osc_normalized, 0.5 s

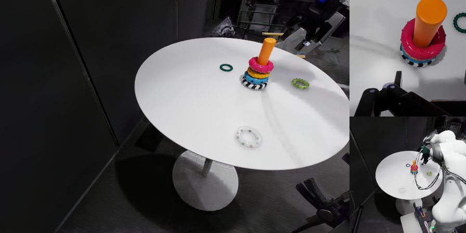R 670 -126 168, 13 45 -88, 96 -28 0, 89. Camera 275 536 444, 62 -30 -73, -42 -91 1

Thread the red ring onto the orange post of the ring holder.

done
